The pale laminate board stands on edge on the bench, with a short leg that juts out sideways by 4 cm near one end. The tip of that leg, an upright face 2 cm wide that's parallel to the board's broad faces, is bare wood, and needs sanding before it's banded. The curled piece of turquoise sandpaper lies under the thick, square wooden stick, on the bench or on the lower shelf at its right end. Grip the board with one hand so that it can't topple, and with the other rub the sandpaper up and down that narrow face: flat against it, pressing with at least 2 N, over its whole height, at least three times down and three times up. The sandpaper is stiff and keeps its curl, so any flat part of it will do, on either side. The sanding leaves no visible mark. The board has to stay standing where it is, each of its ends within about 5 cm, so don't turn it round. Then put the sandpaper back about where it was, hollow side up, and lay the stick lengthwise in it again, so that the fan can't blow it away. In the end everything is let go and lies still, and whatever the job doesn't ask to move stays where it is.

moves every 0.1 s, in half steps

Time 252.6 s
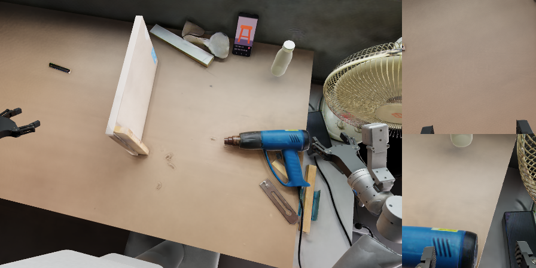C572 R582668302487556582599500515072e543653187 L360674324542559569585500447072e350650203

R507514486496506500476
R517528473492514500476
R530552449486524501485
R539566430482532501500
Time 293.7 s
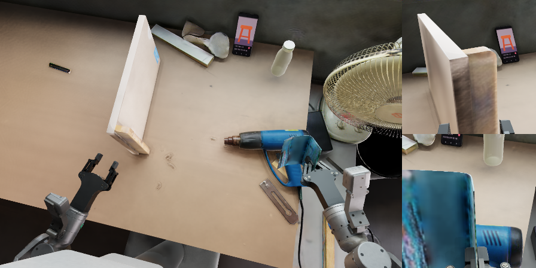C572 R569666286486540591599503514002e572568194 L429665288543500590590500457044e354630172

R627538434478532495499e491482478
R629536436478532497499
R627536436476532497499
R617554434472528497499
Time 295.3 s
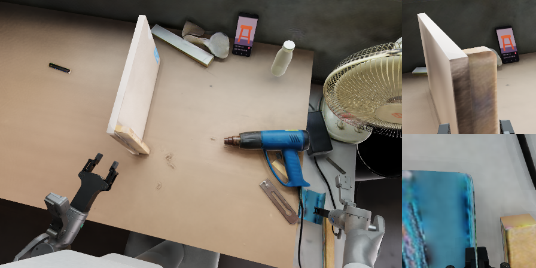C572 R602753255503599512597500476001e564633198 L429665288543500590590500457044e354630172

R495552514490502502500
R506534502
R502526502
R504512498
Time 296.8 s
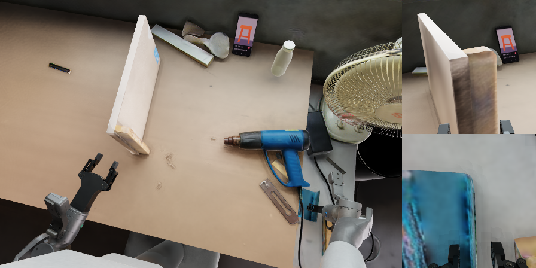C572 R601760256502600508597500475029e559639209 L429665288543500590590500457044e354630172

hold
hold
hold
R500480496502500500500
R498462494504500498500
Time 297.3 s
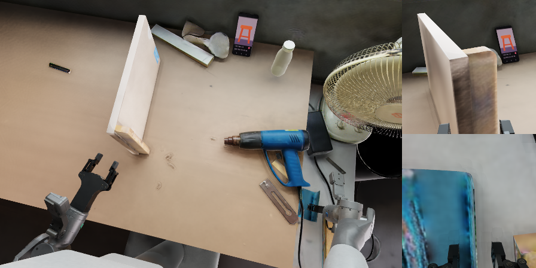C572 R601758256502600509597500475029e561637205 L429665288543500590590500457044e354630172

R499438474506498498500
R494424460506498498500
R506448416502496498500
R505480386500492500500
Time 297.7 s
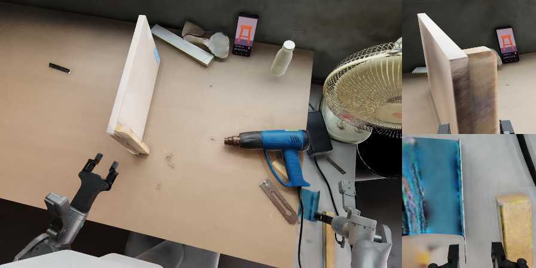C572 R602746246504599514597500476029e569625188 L429665288543500590590500457044e354630172

R510498361496492500500
R510500363494492500500e509448445
R510500363494494500500e506454456
R510500365496494500500
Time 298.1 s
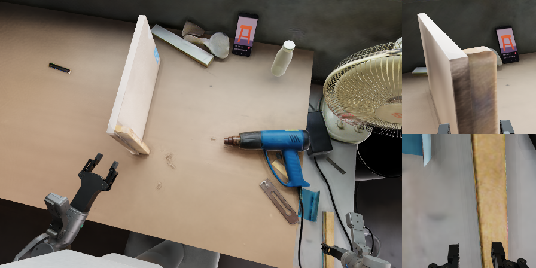C572 R605745220503599514598500481029e571614178 L429665288543500590590500457044e354630172

R510500369494494500500
R508500379494494502500
R506500404496496500500
R507500426496498500500
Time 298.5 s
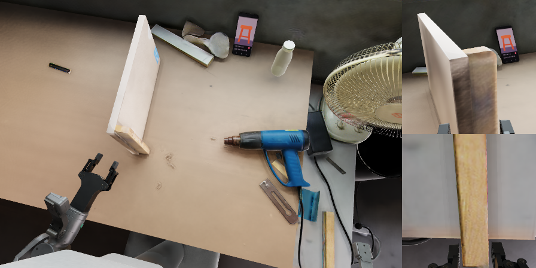C572 R606745201502599513599500485029e572608175 L429665288543500590590500457044e354630172

R502500460
R503500482
R500500498
hold
hold
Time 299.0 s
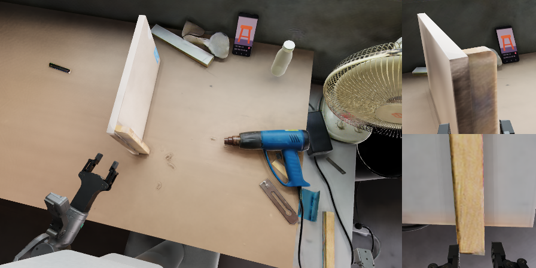C572 R607745197502599512599500485029e572608174 L429665288543500590590500457044e354630172

R498522494500500500519
R496544492500500500519
R490564494500502500512
R492570500
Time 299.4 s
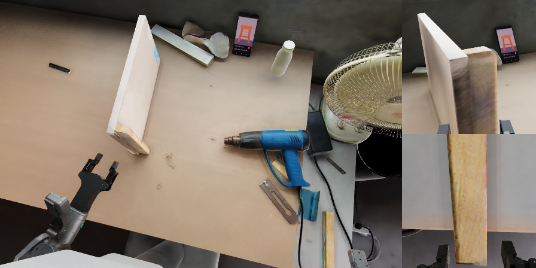C572 R606754195502599511599499486048e568617173 L429665288543500590590500457044e354630172

R494558502
R498542506
R502522506
R498508504
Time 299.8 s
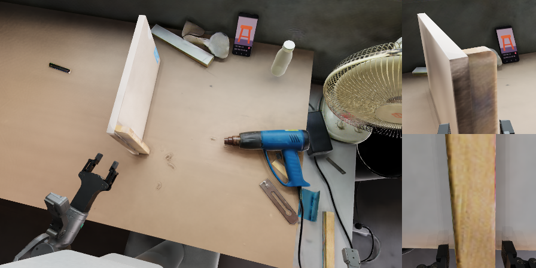C572 R606761196502599511599499485048e565626174 L429665288543500590590500457044e354630172

hold
hold
hold
R498502500500500500460
R498502500500500500460
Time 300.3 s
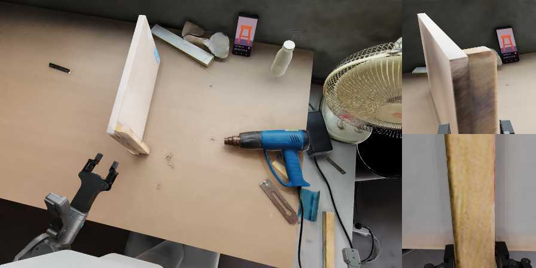C572 R606761196502599511599499485034e565626174 L429665288543500590590500457044e354630172

R498502500500500500465
R498502500500500500470
R498502500500500500469
R498502500500500500469
R498484504
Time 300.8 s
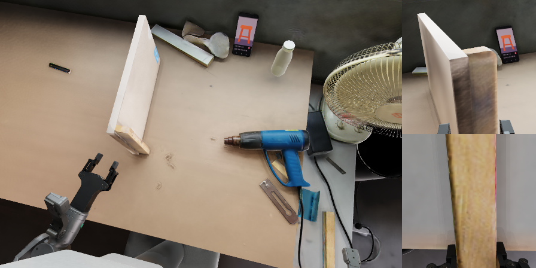C572 R605761196502599511599499485032e565625174 L429665288543500590590500457044e354630172

R498466508502500502490
R502446536502502502490
R503436560502504502490
R498444596506504504490
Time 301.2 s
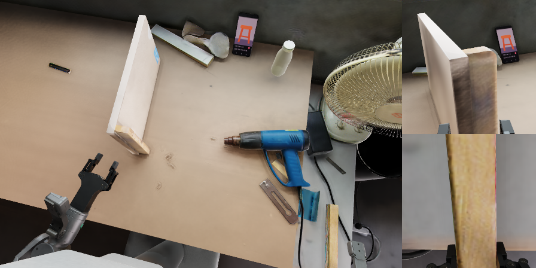C572 R605751204500599512598502482032e569616174 L429665288543500590590500457044e354630172

R499458612508504504490
R490464629510506506490
R484466631510508506490
R461476618508508510490
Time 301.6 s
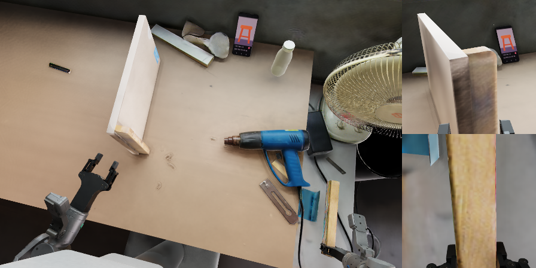C572 R601744226497599517597507478032e570616178 L429665288543500590590500457044e354630172

R437488603509506514490
R438496579507504512490
R449498560506504510490e490528500
R474498533504502506490e492518496
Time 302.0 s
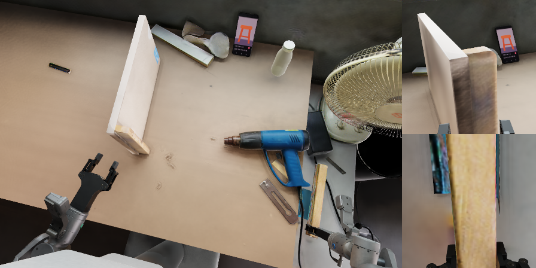C572 R590744240489597520596515475032e569620179 L429665288543500590590500457044e354630172

R493498512
hold
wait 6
R500518502498500498490
R502536504494500498490
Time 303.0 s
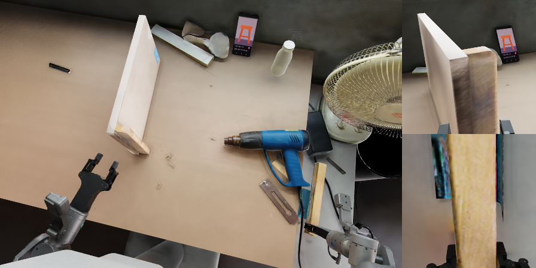C572 R591746241490598519596515475032e568623180 L429665288543500590590500457044e354630172

R498556506492500494490
R498566510491500488490
R494556508493500486490
R494538506495500486490
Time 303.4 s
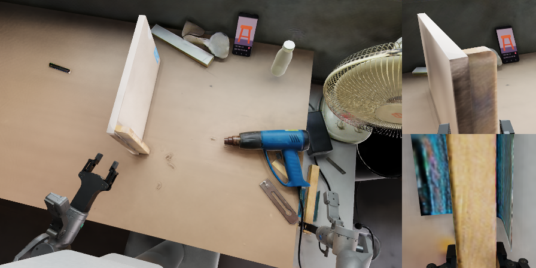C572 R590757242498599514597505475032e564633185 L429665288543500590590500457044e354630172

R498524502495500488490
R496520500496500492490
R498510502
R498504502
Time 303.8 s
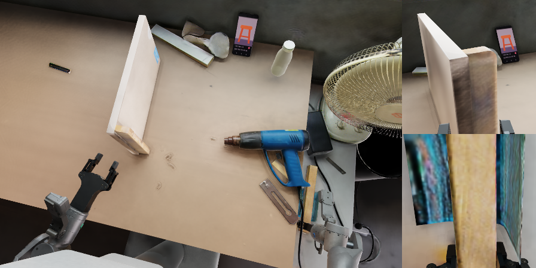C572 R590760242503599511597500474032e562636186 L429665288543500590590500457044e354630172

hold
hold
hold
R500502500500500500514
R500500500500500500513
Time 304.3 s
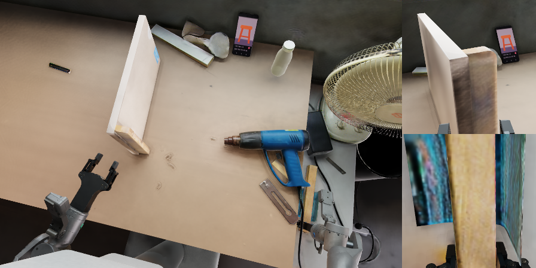C572 R590760242503599512597500474037e562636186 L429665288543500590590500457044e354630172

R500500500500500500511
hold
hold
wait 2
R500482498504500508500
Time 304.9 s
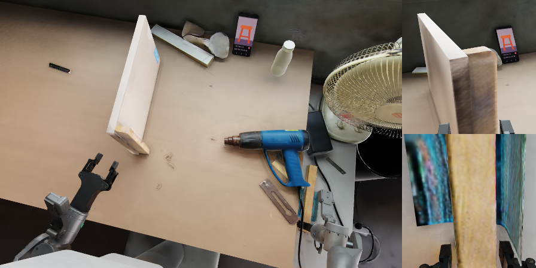C572 R590760242501599512597502474043e563634185 L429665288543500590590500457044e354630172

R500464498507500516500
R522424495513500511500
R532392497520502507500
R536384506526500489500
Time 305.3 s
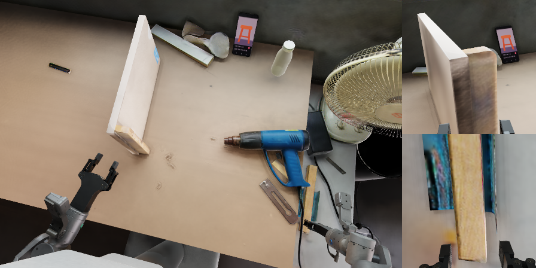C572 R594743244496597525596511474043e568621179 L429665288543500590590500457044e354630172

R531390521527500475500
R513416517521498477500
R506442508513498481500e518416509
R498474498504498492500e508460506
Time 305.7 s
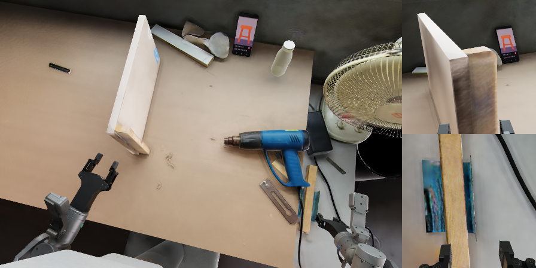C572 R598727248511591540597500474043e573602177 L429665288543500590590500457044e354630172

R496496494
R500502496
hold
hold
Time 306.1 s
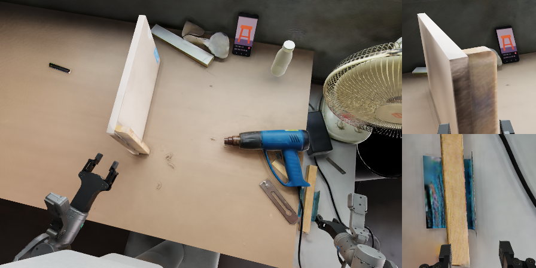C572 R597727248510592539597500475043e574601177 L429665288543500590590500457044e354630172

hold
hold
hold
hold
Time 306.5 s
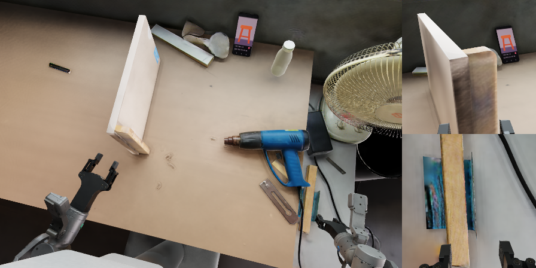C572 R598726248510591539597500475043e574601177 L429665288543500590590500457044e354630172

hold
hold
hold
hold
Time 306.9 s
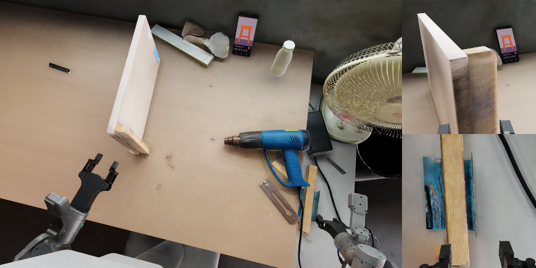C572 R598726248510591539597500475043e574601177 L429665288543500590590500457044e354630172

hold
hold
hold
hold
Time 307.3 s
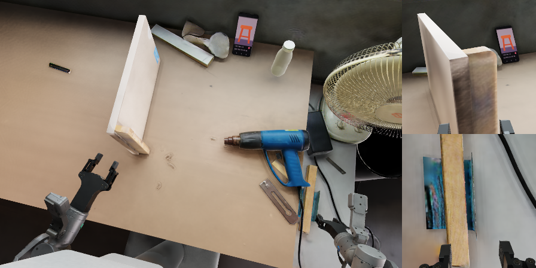C572 R598726248510591539597500475043e574601177 L429665288543500590590500457044e354630172

done
